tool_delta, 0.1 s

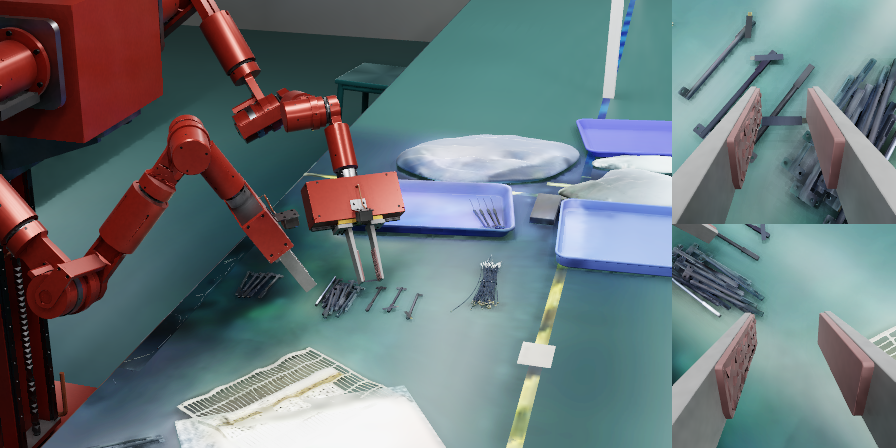R -52 734 1549, 53 83 17, 31 0 -95, 36. L 56 790 1673, 21 77 -61, -95 0 -33, 27. Camera 831, 0 39 92, 100 0 0

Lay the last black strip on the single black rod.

R500500500500500500498 L504508506500500500473
